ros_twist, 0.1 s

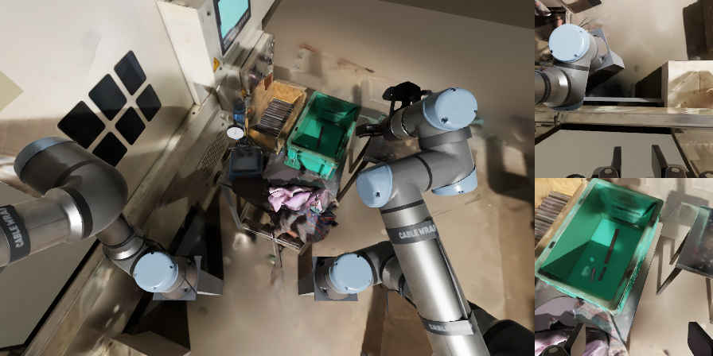R 374 -370 432, 49 -1 -87, -3 -100 0, 87. L -150 541 584, 10 -9 -99, -94 32 -12, 30. Camera -83 -41 1017, 46 0 -89, 1 -100 0

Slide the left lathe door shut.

right_twist: {linear: {x: 0.000, y: 0.000, z: 0.000}, angular: {x: 0.00, y: 0.00, z: 0.00}}
right_gripper: {position: 0.087}
left_twist: {linear: {x: -0.151, y: 0.075, z: 0.082}, angular: {x: 0.59, y: 0.18, z: -0.03}}
left_gripper: {position: 0.030}
